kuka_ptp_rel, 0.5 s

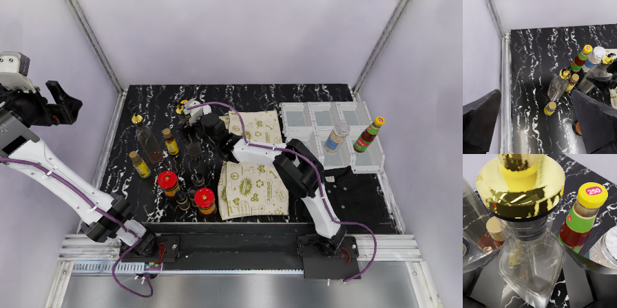R joints 52 126 91 24 1 0, 400 198 167, 62 76 -19, 78 -63 0, 62. L joints 55 82 127 -78 57 28, 249 439 475, 95 -9 -30, -9 -100 1, 86. Camera -189 13 951, 51 1 -86, 0 -100 -1

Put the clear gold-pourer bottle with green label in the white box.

R: PTP_REL {A1 0.04, A2 -1.98, A3 1.60, A4 1.73, A5 0.04, A6 -0.03}
R: GRIP(21.5)
